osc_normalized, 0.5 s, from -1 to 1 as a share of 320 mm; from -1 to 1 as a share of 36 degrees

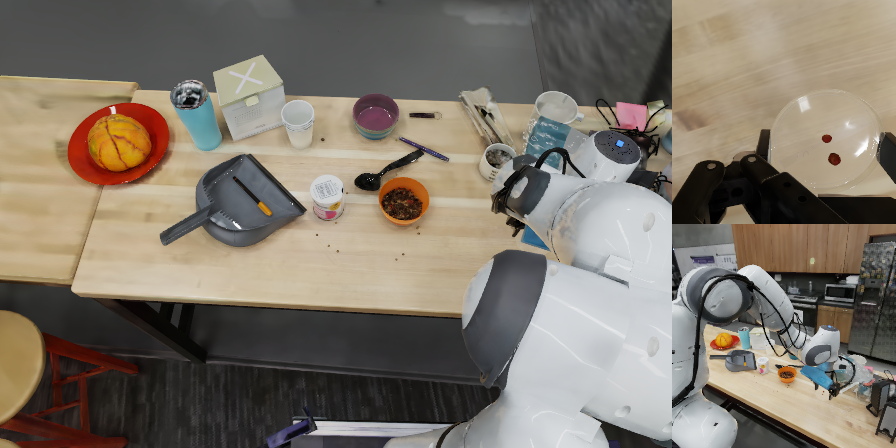R 442 -236 104, 0 1 -100, 38 93 1, 78. Camera 24 171 1027, 45 1 -90, -1 -100 -1

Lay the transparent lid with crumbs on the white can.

[0.123, 0.376, 0.012, 0.000, 0.005, 0.329, -0.41]
